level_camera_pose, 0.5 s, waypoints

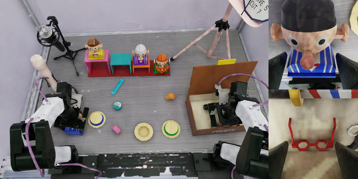R 357 931 334, -2 98 21, 100 0 10, 83. L -315 930 318, -1 100 5, 99 2 -11, 85. Camera 957, -3 87 49, 100 4 0
R589733333498598521600500510083 L421732330499600505599502489085

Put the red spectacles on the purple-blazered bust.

R589733333497598521600501510043 L421732329499600504600502490087
